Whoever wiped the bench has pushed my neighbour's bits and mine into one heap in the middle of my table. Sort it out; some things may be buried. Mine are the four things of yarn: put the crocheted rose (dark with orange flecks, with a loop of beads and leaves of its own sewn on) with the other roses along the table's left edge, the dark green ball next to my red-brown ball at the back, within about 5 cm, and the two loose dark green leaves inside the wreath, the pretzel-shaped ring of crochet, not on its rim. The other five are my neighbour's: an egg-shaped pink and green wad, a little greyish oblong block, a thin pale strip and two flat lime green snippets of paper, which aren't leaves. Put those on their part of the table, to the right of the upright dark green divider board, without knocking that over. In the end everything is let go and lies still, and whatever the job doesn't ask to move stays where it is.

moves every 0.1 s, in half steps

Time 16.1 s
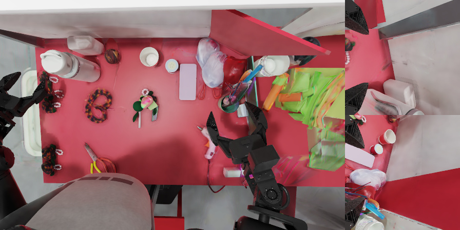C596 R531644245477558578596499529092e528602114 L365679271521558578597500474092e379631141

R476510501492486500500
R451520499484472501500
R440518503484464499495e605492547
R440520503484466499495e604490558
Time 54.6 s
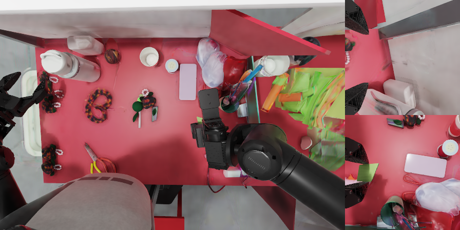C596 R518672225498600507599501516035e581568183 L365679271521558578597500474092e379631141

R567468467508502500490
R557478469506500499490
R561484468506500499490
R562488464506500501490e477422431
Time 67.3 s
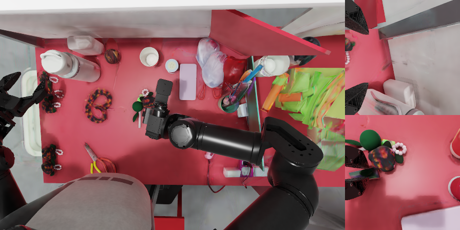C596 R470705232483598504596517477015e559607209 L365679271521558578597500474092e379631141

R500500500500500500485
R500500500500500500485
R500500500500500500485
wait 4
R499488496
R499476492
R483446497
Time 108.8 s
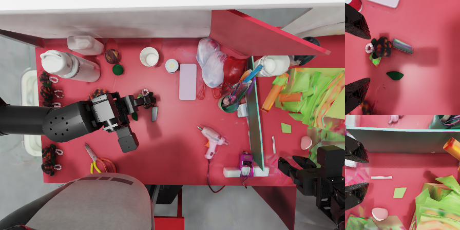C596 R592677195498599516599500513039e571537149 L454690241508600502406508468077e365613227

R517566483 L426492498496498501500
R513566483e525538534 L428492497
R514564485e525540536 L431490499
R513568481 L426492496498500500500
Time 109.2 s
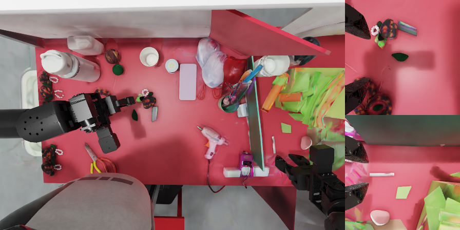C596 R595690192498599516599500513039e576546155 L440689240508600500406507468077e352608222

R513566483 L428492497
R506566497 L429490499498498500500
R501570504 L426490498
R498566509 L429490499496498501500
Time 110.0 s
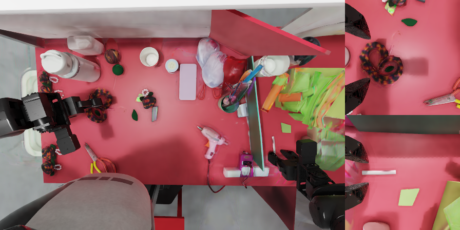C596 R596707192498599515599500513040e581559164 L412686238507600496405505468077e332596210

R501502504500500500516 L441492499490498502500
R498500502500500500512 L492498512494496503500
R498500502500500500505 L544504516
L575506508
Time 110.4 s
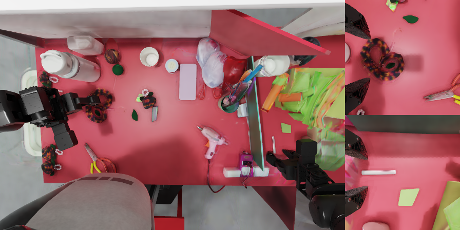C596 R596707192498599515599500513054e581560164 L413685239505600493406502467077e333596211

L572508507498500498500
L574510504
L570510505496500499500
R500474498 L570510503
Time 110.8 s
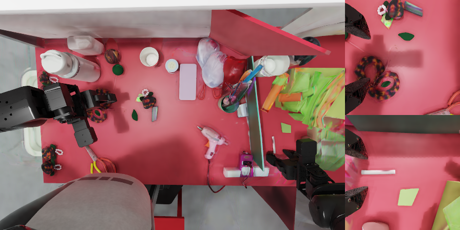C596 R596707192498599515599500513055e580559163 L427687241506599491406502467077e344603219

R501448496 L572510505e562540527
R503440495 L570508505496500501500e562536525
R503436504e488446482 L570508503
R502430510e485442486 L571508509
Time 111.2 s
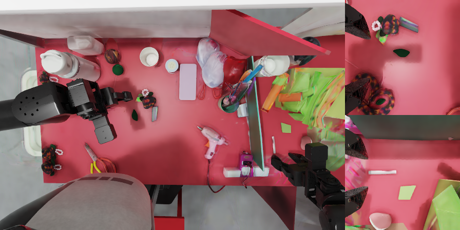C596 R597694192498599515599500513055e578549158 L441688242505599490406501467077e356610224

R506426511 L571508507498500498500
R505428513 L568510505
R505428517 L569508507496500501500
R503434516 L565506508
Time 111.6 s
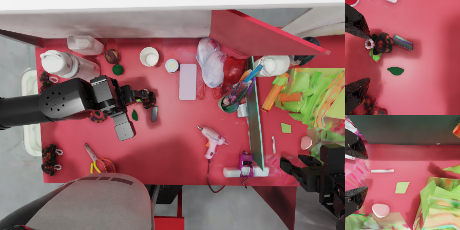C596 R598680195498599515599500513055e574539154 L455690243505599488405501468077e368613228

R504456509 L542504508
R503464507 L525504503
R501466506 L519504505
R503466506 L519502505e521488516
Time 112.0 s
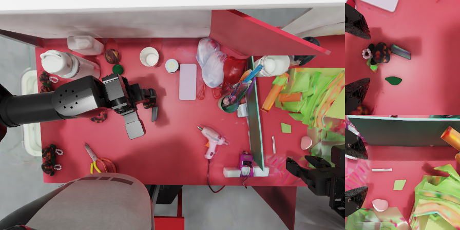C596 R598672196498599515599500513055e571534152 L461691244506599487405501468077e375614230

R501472504 L515502503e517486517
R501478504e493480505 L511502506
R500482502e493482507 L509502502
R500486500 L507502503
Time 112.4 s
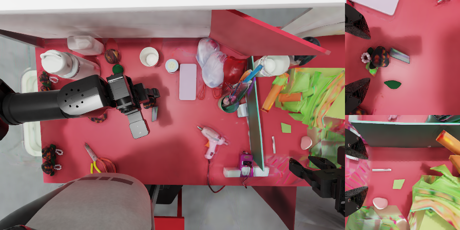C596 R598668197498599515599500513055e570531152 L463691244505599487405501468077e377613232

R500488502 L507502503
R500490502 L507502503
R500490500 L507500503498498500500
R500490500 L505500503
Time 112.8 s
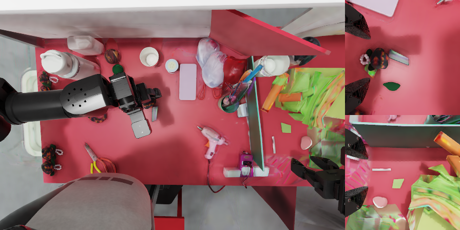C596 R599666198498599515599500513055e569530152 L465691244505599487405501467077e379613232

R500492500 L503500506e506488511
R500496498 Le504488511
L499500504
hold
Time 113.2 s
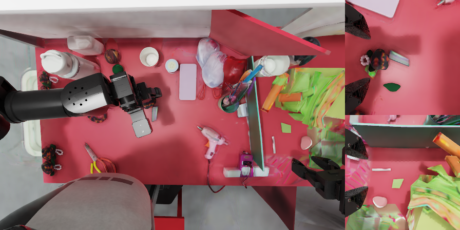C596 R599665198498599515599500513055e569529152 L465691245505599486406501467077e379612233

hold
hold
hold
hold
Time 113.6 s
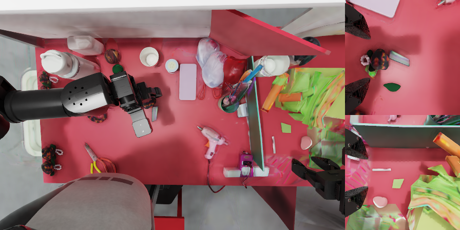C596 R599665198498599515599500513055e569529152 L465691245505599486406500467077e379611233

hold
R474504503
R446508506
R427504512
R427496512
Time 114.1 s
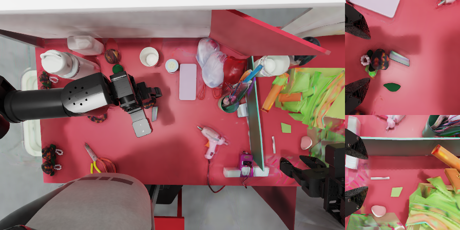C596 R588666199498599515599500513055e568528151 L465691245505599486406500467077e379611233

R435494510
R435494510
R431492511
R433492513
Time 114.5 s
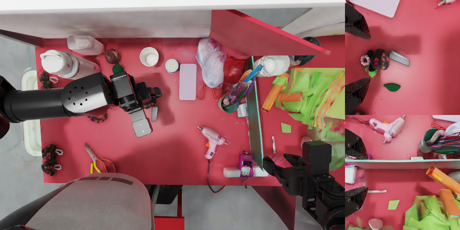C596 R575665200498599515599500513055e566525150 L465691245505599486406500467077e379611233

R492494501
R545496492e495490507
R575508486e504500511 Le501492508
R571524478 Le501490508
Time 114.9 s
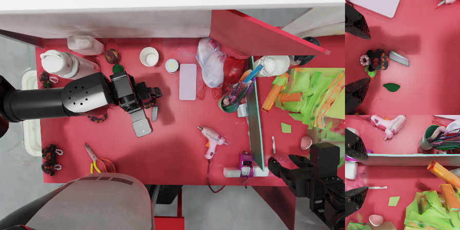C596 R582665199497599515599501514055e566525152 L465691245505599486406500467077e378610234

R559526481
R546540483 L472496493
R534554485 L441494491
R526558485 L426496494
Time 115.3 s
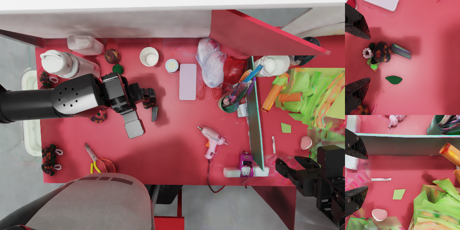C596 R590674195497599515599501513055e571532154 L458690244505599487406500467077e372609233

R526560485 L427494491
R522566486 L429492491502500498500
R517564485 L429494493
R515564485 L429494491
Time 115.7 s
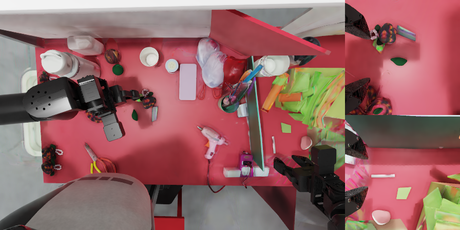C596 R594686193497599515599501513055e576541158 L444689243506599488405501467077e358606229

R516566487 L427494489
R514566487e521550535 L429492491
R509566496e518552539 L429492491500498498500e435482459
R504568499 L428492493e435478455
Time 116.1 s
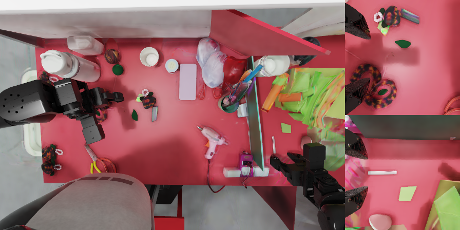C596 R596700192498599515599500513055e579552164 L430687241506599488405502468077e346602222

R501566504 L429494491
R503542504 L431492491
R503518504 L429492489500498498500
R505508503 L429492491
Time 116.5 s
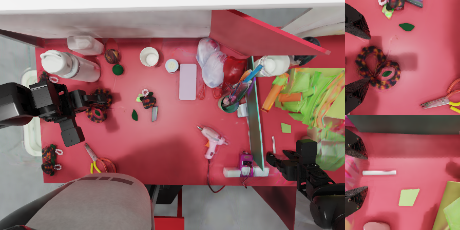C596 R596707192497599515599501513055e581558167 L416686239507599488406503467077e336596214

R503506504502500500516 L429492491501498496500
R501502504502500500516 L431490493501498494500
R502500502502500500512 L484496499
R500500502500500500505 L544502508
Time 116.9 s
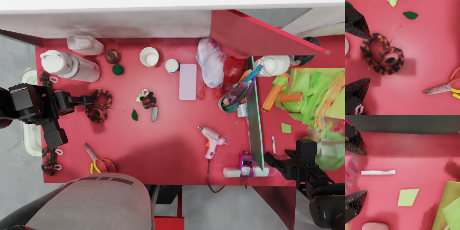C596 R596707192497599515599501513070e581559168 L409685239509599489406505466077e330592209

L574506506
L572508505499500496500e542546527
R501500504 L574510502e545548524
L574508504
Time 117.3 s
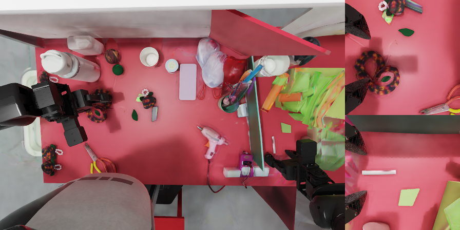C596 R596707192497599515599501513070e581558167 L423687240510599489406506467077e339600215

R502474500 L574508504
R502448498 L572508507
R505440495 L572510503500500498500
R501436504 L570510503
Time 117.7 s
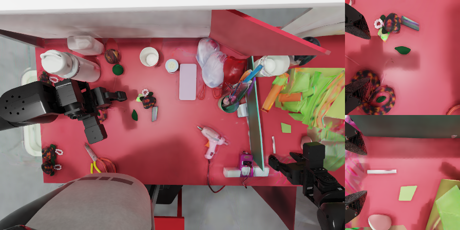C596 R597698192497599515599501513070e579551164 L437688242511599490406507466077e349607221

R501430508 L569510501
R505426513e482438489 L570510503500500498500
R505428513e481440495 L570510503e558528514
R504430511 L570510503e561528513
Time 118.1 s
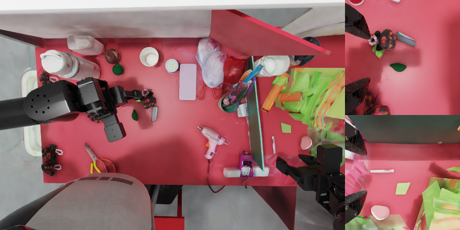C596 R597683194497599515599501513070e576539160 L451690243512599490406508467077e361612225

R504434511 L568508504
R503456507 L543506504
R503466506 L525504501
R501466504 L518504501500498498500
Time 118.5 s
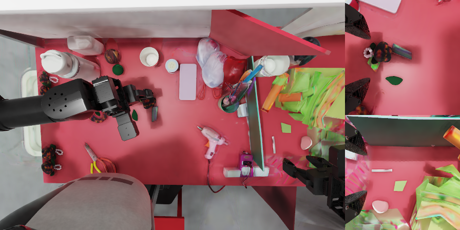C596 R598674196497599515599501513070e572532158 L459690244512599490406508466077e369614227

R503466506 L518504501
R501474504 L514504499
R500480500 L512504500
R500482500 L508504500
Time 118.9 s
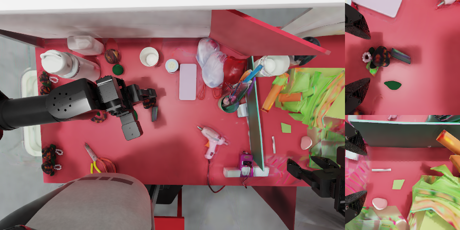C596 R598669197497599516599501513070e570529158 L462691245513599490406509466077e371615228

R502486500 L506504499
R502488500 L506502499
R500490500 L506502499
R500490498 L506502499
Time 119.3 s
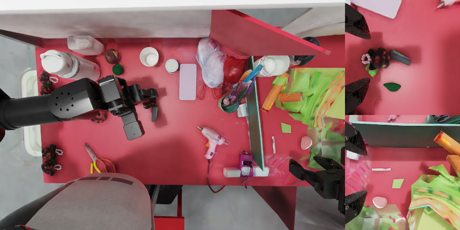C596 R599666198497599516599500513070e569527157 L463691245513599490406509466077e372615228

R500490498 L506502499
R500492498 L504502499
R500496498
hold
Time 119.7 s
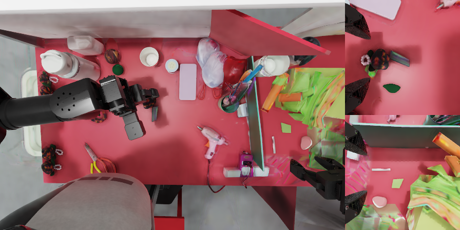C596 R599665198497599516599500513070e569526157 L464691244513599490406509466077e373615228

R499500496
R499500496
R499500496
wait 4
R474504503
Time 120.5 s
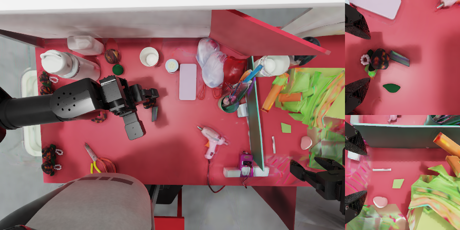C596 R599665198497599515599501513070e569526157 L464691244513599490406509466077e373615228

R446508506
R427504510
R427498510
R435494510
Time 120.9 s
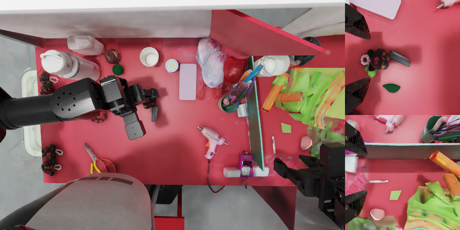C596 R585666199498599515599500513070e567524156 L464691244513599490406509466077e373615228

R432494509
R430494509
R432494509
R492494500
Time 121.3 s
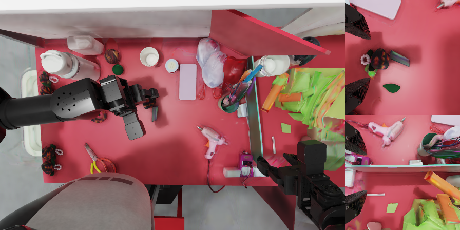C596 R573664200497599515599501513070e566522156 L464691244513599490406509466077e373615228

R545496490
R574510484e506504511
R572522482e515516515
R559528479
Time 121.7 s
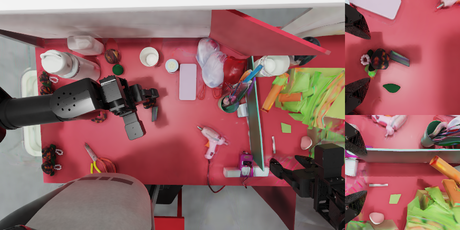C596 R585667198497599515599501514070e567524157 L464691244513599490406509466077e372615228

R545540481 L471498497
R533556482 L440494495502500500500
R527558483 L428494493
R525560483 L431494491
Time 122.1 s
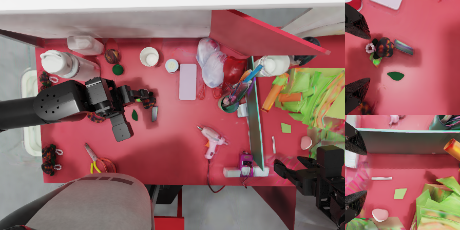C596 R592677195497599515599501513070e572532160 L453690244513599491406509466077e363613225

R521566484 L429492489502500500500
R517564483 L431492491
R515564485 L431494489502500500500
R516568489 L429492489504500499500
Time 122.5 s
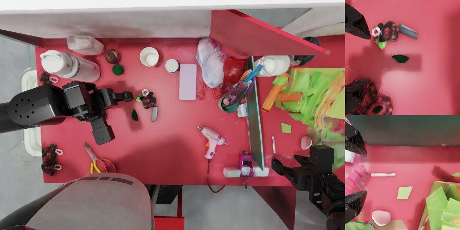C596 R595690192497599515599501513070e577543163 L440688242514599492407510466077e350609220

R514564487 L431494491
R509564494 L431492491
R505570503 L427492489
R500566510 L429494491502500500500e447474455
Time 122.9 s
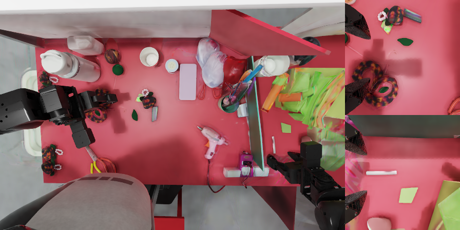C596 R596703192497599515599501513070e580554167 L426687241514599494406511466077e339602214

R501540506 L429494491e450472452
R502518502 L427492489502500502500
R504510501 L429492491
R502506502502500500516 L433492488506500499500
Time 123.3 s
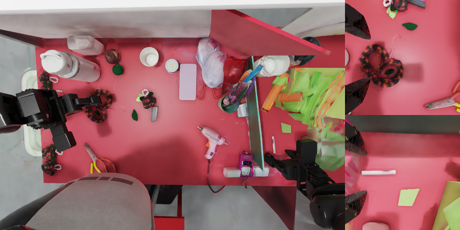C596 R596707192497599515599501513072e581559169 L413685239514599496406512467077e330596206

R500502502502500500516 L432494486508498499500
R502500500500500498513 L484500491506498501500
R502500500500500498505 L542506496
L572506495
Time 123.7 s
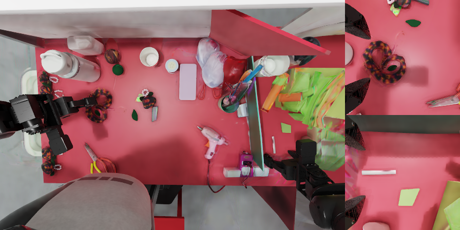C596 R596707192498599515599500513086e581559169 L412685239514599500407513466077e329595203

L573508497502502498500
L573510500
L571510497e546556520
R502474498 L569508499502502500500e550554517
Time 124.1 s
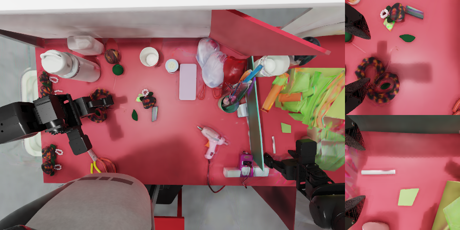C596 R596707192498599515599500513086e581559169 L424687240514599501407514467077e336604208

R501448496 L574508502
R503440495e490444492 L571508501
R501438504e489442496 L567510500
R501432506 L565508500502500500500
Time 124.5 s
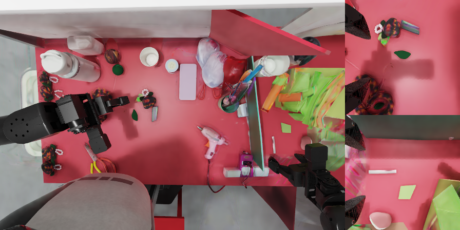C596 R597696192498599516599500513086e579548167 L438688241514599502407514467077e347612213

R504426511 L569508501
R503426516 L569508499
R503428516 L569510501
R503434516 L564508504502500500500
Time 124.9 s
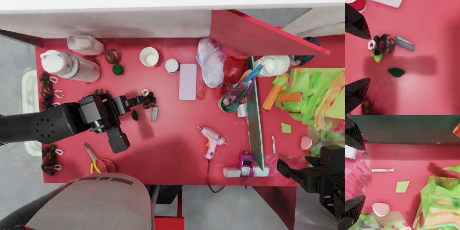C596 R598680194498599515599500513086e575535163 L454690242515599504407515467077e360619218

R502458510 L541504502
R500466508 L524502499
R499466504 L519502503
R501466508e487472507 L519502503
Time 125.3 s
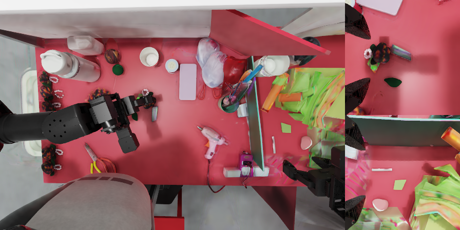C596 R598672196498599516599500513086e572529162 L459691242515599504407515467077e366620219

R501474504e489478508 L515502503
R499480504 L511502502
R501482504 L509502502
R498486502 L506500501
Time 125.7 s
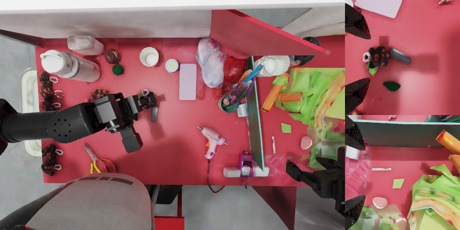C596 R599668197498599516599500513086e570526163 L462691242515599504407515467077e368621220

R498488500 L506500501
R498490500 L506500501502500500500
R500490500 L504502501
R500490500 L506502499
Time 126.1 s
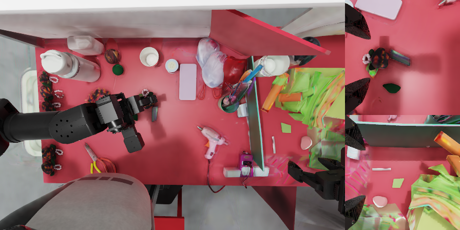C596 R599666197498599516599500513086e569524162 L463691242515599505407516467077e369621220

R498492500 L504502499
R498496500
hold
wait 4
R474504503
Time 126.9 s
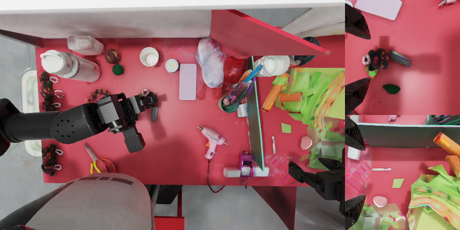C596 R599665198498599515599500513086e569524162 L463691242515599505407516467077e369621220

R446508506
R427504510
R427498510
R434494508
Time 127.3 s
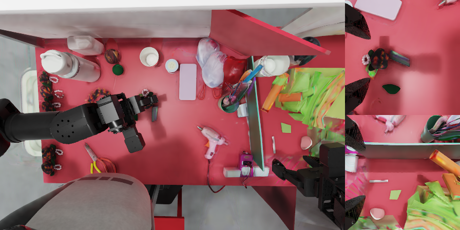C596 R585666199498599515599500513086e567521162 L463691242515599505407516467077e369621220

R432494509
R430494509
R432494509
R489494498
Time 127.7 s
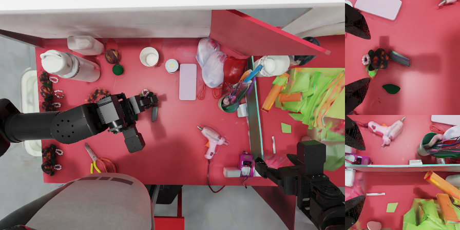C596 R573665201498599515599500513086e565519162 L463691242515599505407516467077e369621220

R543496490
R574510484 Le500492510
R572522482e519522513 Le500492510
R558526483e521524514 L499496504
